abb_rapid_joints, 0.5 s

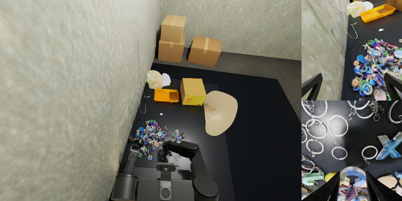R joints -50 9 109 -49 86 24 -33, 441 -71 40, 14 6 -99, -37 93 1, 43. L joints -5 -11 -6 104 -6 -1 -32, 434 222 281, 92 0 -40, -13 -95 -29, 99. Camera -53 69 1472, 62 3 -79, 5 -100 0
T_ROB_R: MoveAbsJ [-49.6,8.7,108.6,-48.7,86.3,23.8,-33.1], vmax, fine, tool0;
T_ROB_R: g_MoveTo 42.6;
T_ROB_L: MoveAbsJ [-5.0,-11.3,-6.1,104.4,-5.8,-1.2,-32.4], vmax, fine, tool0;
T_ROB_L: g_MoveTo 99.2;

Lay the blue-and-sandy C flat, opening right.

T_ROB_R: MoveAbsJ [-50.3,9.6,108.5,-49.2,86.2,23.8,-33.2], vmax, fine, tool0;
T_ROB_R: g_MoveTo 36.3;
